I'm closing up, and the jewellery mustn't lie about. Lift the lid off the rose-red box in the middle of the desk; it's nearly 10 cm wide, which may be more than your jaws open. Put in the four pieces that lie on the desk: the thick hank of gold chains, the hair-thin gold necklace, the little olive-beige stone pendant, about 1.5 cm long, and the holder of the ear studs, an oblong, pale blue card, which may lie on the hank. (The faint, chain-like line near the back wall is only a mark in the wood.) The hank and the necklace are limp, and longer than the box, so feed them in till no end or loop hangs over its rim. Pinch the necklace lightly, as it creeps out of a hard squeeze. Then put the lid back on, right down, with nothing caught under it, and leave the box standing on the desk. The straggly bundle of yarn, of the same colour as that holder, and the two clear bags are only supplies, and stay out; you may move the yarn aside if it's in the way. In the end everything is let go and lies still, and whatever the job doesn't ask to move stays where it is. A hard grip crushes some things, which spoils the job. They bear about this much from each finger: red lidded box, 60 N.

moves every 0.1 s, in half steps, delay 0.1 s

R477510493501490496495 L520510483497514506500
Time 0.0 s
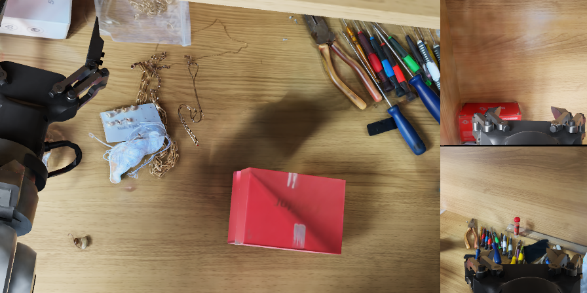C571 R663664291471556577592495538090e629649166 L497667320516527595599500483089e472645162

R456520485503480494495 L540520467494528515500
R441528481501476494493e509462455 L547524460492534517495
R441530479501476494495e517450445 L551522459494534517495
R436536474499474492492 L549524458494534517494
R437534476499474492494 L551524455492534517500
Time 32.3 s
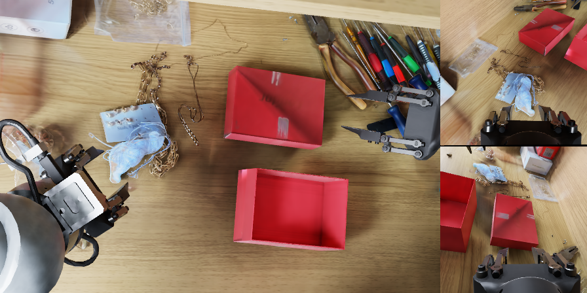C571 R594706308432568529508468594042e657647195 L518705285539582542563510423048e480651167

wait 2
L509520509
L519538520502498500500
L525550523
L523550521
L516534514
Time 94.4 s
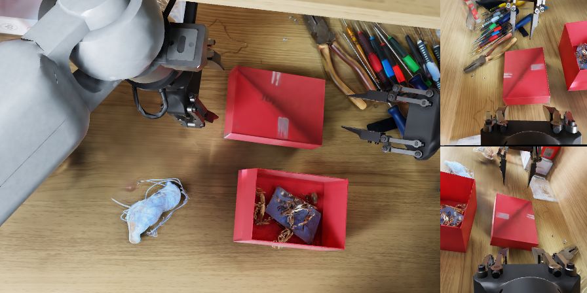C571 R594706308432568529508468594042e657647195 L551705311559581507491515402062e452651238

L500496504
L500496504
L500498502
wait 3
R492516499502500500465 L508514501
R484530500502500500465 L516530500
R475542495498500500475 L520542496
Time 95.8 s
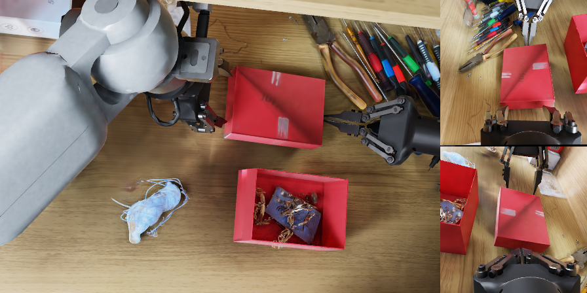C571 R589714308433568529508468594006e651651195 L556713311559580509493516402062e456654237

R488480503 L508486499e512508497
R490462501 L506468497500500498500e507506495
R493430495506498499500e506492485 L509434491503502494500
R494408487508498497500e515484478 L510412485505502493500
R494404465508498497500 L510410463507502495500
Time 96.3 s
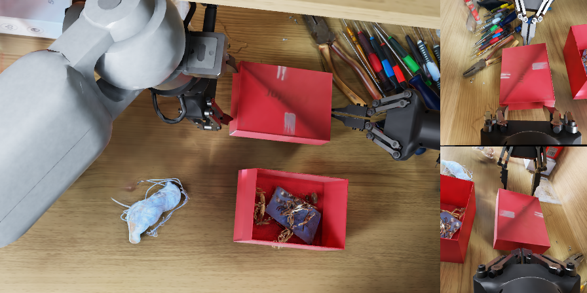C571 R588705308434568530508466594005e651650193 L557705311559580509493517402062e456654236

R495414444508498497500 L511416442507502493500
R495444428506498497500 L513444426505502493500
R497468424504498498500e517450421 L513466422505504493500e488506437
R496482432502500498500e514452430 L514480430503504496500e497510440
R497488428504498498500 L513486426501502496500
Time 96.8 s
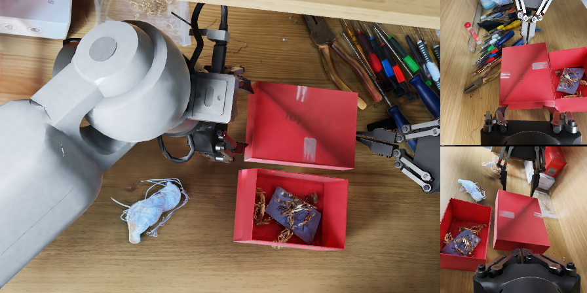C571 R589690295436569534507461592005e654642179 L557692298562577514494523403062e451653227

R495492428 L511492426503502496500
R493498430502500500500 L511496428
R493498457 L511496454e510508450
R493498463 L509496461e516510450
R494494466 L511494462501502494500
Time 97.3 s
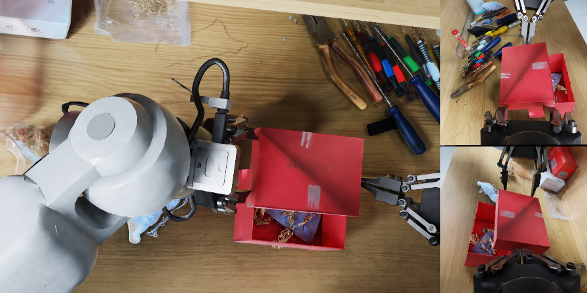C571 R590690281437569536506459591005e652633164 L558691284563577515494524403062e449653214

R494496465500498500500 L509494461
R490496471 L508494467
R491494477 L509494473e516506464
R492494481502500502500 L509496477e521510461
R492494487 L510494481
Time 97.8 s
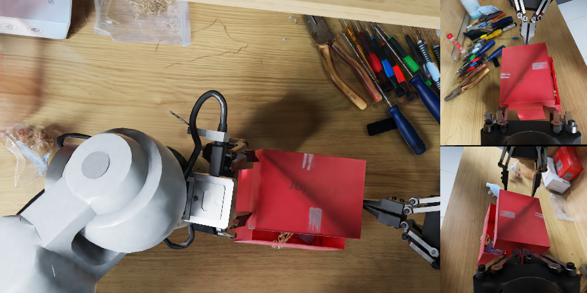C571 R590690275438570536505459591005e650629157 L558692278564576516494525404062e450653205

R492494487 L508494483
R492494487 L508494483502500498500
R490494487 L508494483e518504466
R490496487 L508494483e524508465
R493496493 L508492487
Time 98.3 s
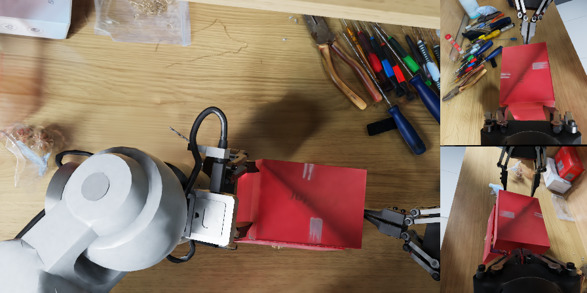C571 R590690272438570536506458591005e648626154 L558692275563575517494526404062e453654200

R491494495 L509492491
R492494497 L509494493
R492494499 L507494495
R492494499 L507494495
R492494499 L507494495
R492494499 L507494495
R492494499 L507494495
R492494499 L507494495
R492494499 L507494495
R492494499 L507494495
R492494499 L507494495
R492494499 L507496495
R492494499 L507496495
R494500499502496504500 L509498493502500500500
R496508499505496505500 L511502493502500502500
R496516499 L513508490
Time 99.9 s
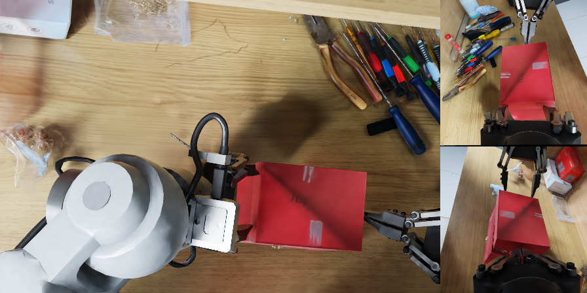C571 R590690271437569536505457590005e647626153 L558692275563576518495527404063e455655197

R494520497 L509514493e527508475
R494510501 L510512497e533512476
R497500504 L514502498
R499496506 L514498500
R501496506 L516498502
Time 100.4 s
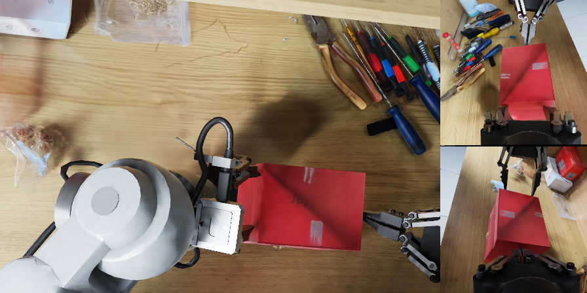C571 R591693272437568537506457590005e647627154 L560694275562576518494527404063e459656195

R496496502499498504500 L512498499498500500500e522510501
R492498499497498504500 L507496495496500502500e522510501
R492506501493498509500 L507498495491500505500
R492514503488498514500 L508502497487502508500
R494522503489498509500 L512512499491502505500
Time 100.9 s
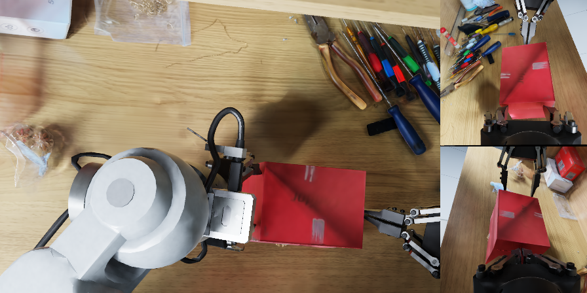C571 R592694272434567534507461592005e649628156 L560695275559579515494522403063e463659197

R494524503495498505500 L510518499494502503500
R492528499 L507526493
R492526499 L507526493
R492518497 L507520493
R492514497 L507516493
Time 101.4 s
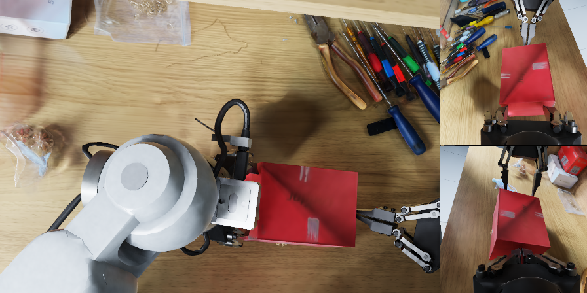C571 R592701273432567531507465593005e651631160 L560700276557581512493519402063e464660201

R492512497 L507514493e512502486
R492510497 L507512493e514502486
R494504499 L501504494
R498500498 L497500494
R502498498 L493500495
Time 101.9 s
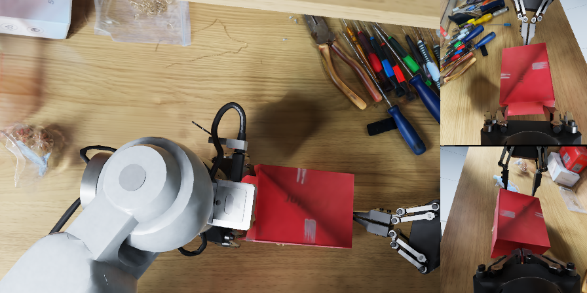C571 R592703273432566531507465593005e650631161 L560702276557581512493519402063e466660199

R508498499 L492500497
R512500499 L490500497
R512504499 L490500499
R508504499 L494500499
R506504499
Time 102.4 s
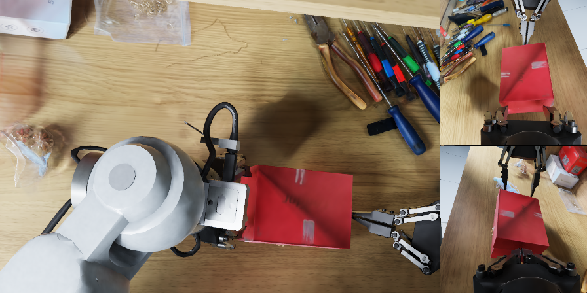C571 R593703273431566530507464593005e651631160 L559702275558581511493519402063e465659198

R506504499
R506504499 L498502498
R504502500
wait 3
R520474496500502500509 L479474496
R539448491500502500509 L461448491
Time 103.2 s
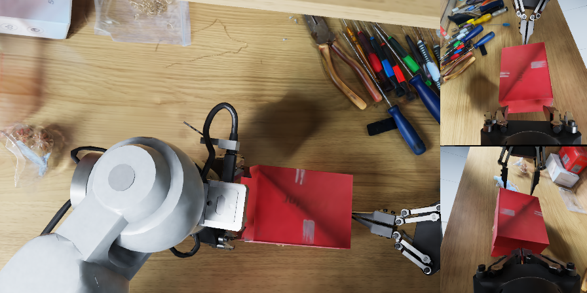C571 R594702272431566531508465593006e651630160 L558702275558581511492518402063e464659198

R551428476500500500540 L455426475
R556420463500498498540 L456418455
R535454474502500498540 L476446469e460476487
R513486490502500498525 L495480493e480490502
R498498498500500500513
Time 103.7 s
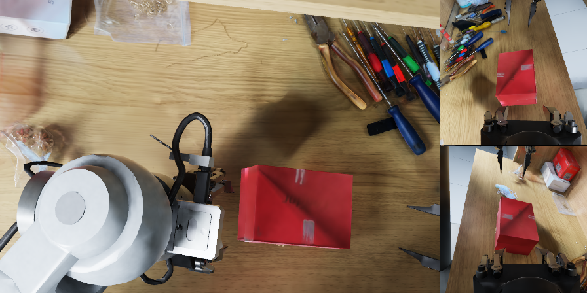C571 R604688267431566531508465593057e653620154 L549688268558581511493518402063e455654194

R498498500500500500505
hold
hold
hold
hold
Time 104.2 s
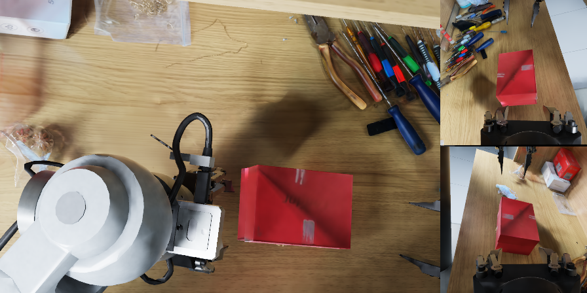C571 R604688267431566531508465593066e653620154 L549687268558581511492519402063e454654195

hold
hold
hold
hold
hold
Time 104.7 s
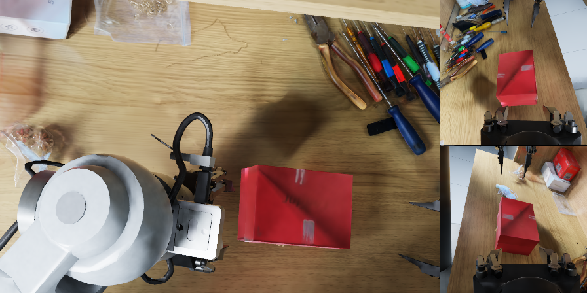C571 R604688267431566531508465593066e653620154 L549687268558581511492519402063e454654195

hold
hold
hold
hold
hold
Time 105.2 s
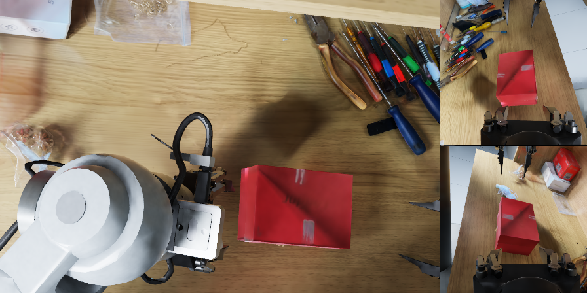C571 R604688267431566531508465593066e653620154 L549687268558581511492519402063e454654195

done
